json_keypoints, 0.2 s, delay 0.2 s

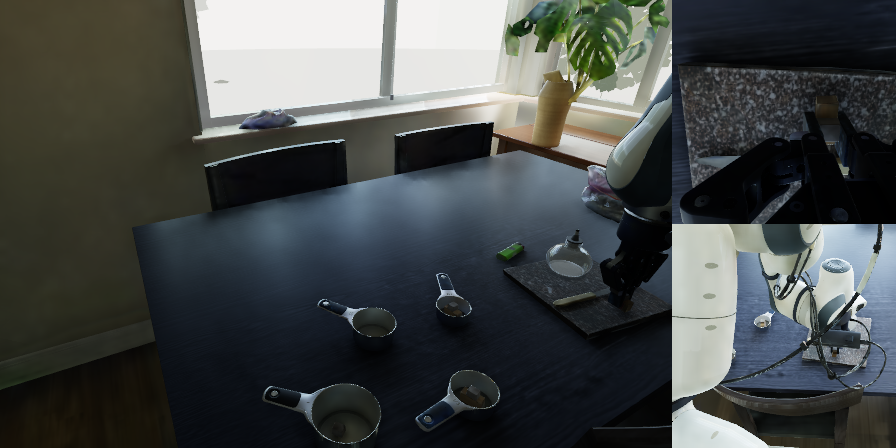R 477 -208 37, 1 0 -100, 11 99 0, 15. Camera 186 513 483, 79 -42 -45, -47 -88 0
{"arm": {"points": [475.7, -207.4, 157.3, 475.3, -225.3, 37.4, 479.1, -190.2, 37.3]}}

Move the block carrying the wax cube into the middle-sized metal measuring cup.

{"arm": {"points": [484.2, -171.4, 218.5, 484.1, -181.2, 98.5, 485.0, -160.9, 98.5]}}
